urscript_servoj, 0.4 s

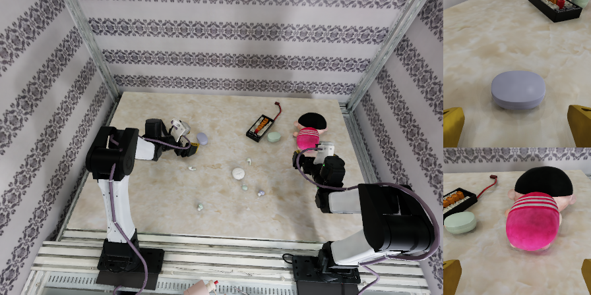R joints 1 89 18 51 1 2, 380 -305 101, 94 -1 -34, -2 -100 -1, 93. L joints 1 123 58 31 47 25, 470 166 44, 53 -75 -40, -81 -59 3, 79. Camera -122 17 837, 57 2 -82, 5 -100 1
servoj([0.0095, 1.5473, 0.3183, 0.8874, 0.0170, 0.0278]) # right
rq_move(0) # right
servoj([0.0154, 2.1442, 1.0060, 0.5391, 0.8267, 0.4366]) # left
rq_move(39) # left

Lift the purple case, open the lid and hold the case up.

servoj([-0.0331, 2.2150, 1.0692, 0.5762, 0.7925, 0.4043]) # left
rq_move(42) # left
